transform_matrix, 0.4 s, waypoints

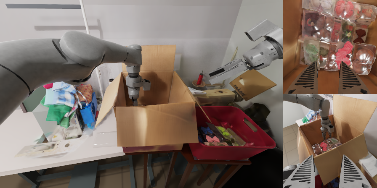R 486 -270 452, 28 67 -68, 89 -45 -8, 88. L 621 72 162, 0 1 -100, -98 -19 0, 72. Base. Camera 49 27 653, 84 0 -54, 0 -100 -1
right matrix: 0.363 0.888 0.282 0.486 0.585 -0.452 0.673 -0.270 0.725 -0.079 -0.684 0.452; gripper: 0.088
left matrix: 0.187 -0.982 -0.001 0.621 -0.982 -0.187 0.014 0.072 -0.014 -0.002 -1.000 0.162; gripper: 0.072
base: 0.000 0.000 0.000

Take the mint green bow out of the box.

right matrix: 0.361 0.889 0.282 0.486 0.584 -0.451 0.675 -0.270 0.727 -0.079 -0.682 0.452; gripper: 0.090
left matrix: 0.186 -0.982 -0.002 0.620 -0.982 -0.186 0.015 0.072 -0.015 -0.001 -1.000 0.162; gripper: 0.074
base: 0.019 -0.005 0.001
